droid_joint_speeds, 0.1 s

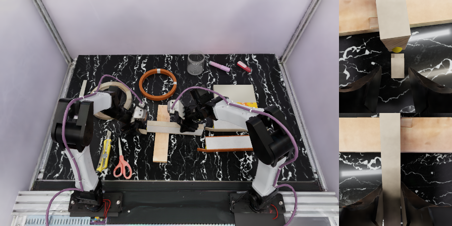R joints 32 106 66 -22 -36 -46, 300 -25 54, 2 70 -72, 100 -4 -1, 22. L joints -8 112 66 -45 50 91, 314 156 22, -11 -75 -65, -99 15 -1, 46. Camera -174 7 949, 52 2 -85, 1 -100 -2

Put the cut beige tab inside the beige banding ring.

[0.00, 0.00, 0.00, 0.00, 0.00, 0.00, 1.00, 0.00, -0.01, 0.00, 0.00, 0.02, -0.01, 0.48]
